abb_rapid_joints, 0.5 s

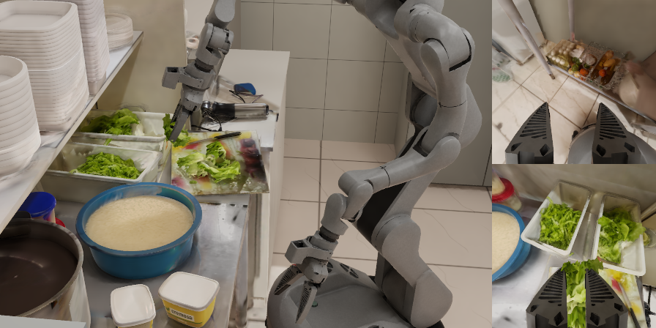R joints 72 -38 -143 -106 165 -5 -53, 602 -240 172, 37 -19 -91, -28 -96 8, 47. L joints 67 0 -1 -101 0 55 1, 436 241 -191, 48 2 -88, 2 -100 -1, 119. Base. Camera 1091 1435 1101, -34 -78 -52, -92 40 0
T_ROB_R: MoveAbsJ [72.0,-38.2,-142.5,-106.5,165.0,-5.0,-53.3], vmax, fine, tool0;
T_ROB_R: g_MoveTo 46.9;
T_ROB_L: MoveAbsJ [67.0,-0.4,-0.9,-101.0,0.2,55.2,0.9], vmax, fine, tool0;
T_ROB_L: g_MoveTo 119.1;
Set_base [0.0,0.0,0.0];

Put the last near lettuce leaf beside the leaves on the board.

T_ROB_R: MoveAbsJ [72.1,-31.0,-140.9,-115.1,166.3,0.1,-53.2], vmax, fine, tool0;
T_ROB_R: g_MoveTo 46.0;
Set_base [0.0,0.1,0.1];
